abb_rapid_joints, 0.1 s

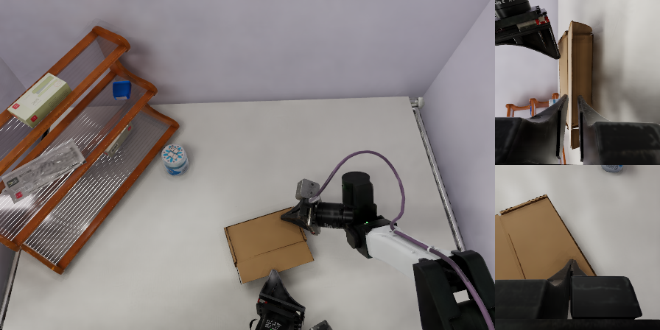R joints 11 104 46 18 -58 -36, 354 -101 69, 24 91 -33, 97 -25 2, 0. L joints -81 117 44 49 -52 60, 212 -68 59, 87 -43 -25, -31 -7 -95, 16. Camera 58 13 918, 46 -3 -89, -4 -100 1
T_ROB_R: MoveAbsJ [10.9,103.7,46.2,17.5,-58.2,-36.4], vmax, fine, tool0;
T_ROB_R: g_MoveTo 0.0;
T_ROB_L: MoveAbsJ [-80.9,117.3,44.0,49.4,-52.4,59.9], vmax, fine, tool0;
T_ROB_L: g_MoveTo 15.6;

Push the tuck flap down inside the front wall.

T_ROB_L: MoveAbsJ [-83.8,112.2,41.8,45.9,-56.2,57.6], vmax, fine, tool0;
T_ROB_L: g_MoveTo 15.9;
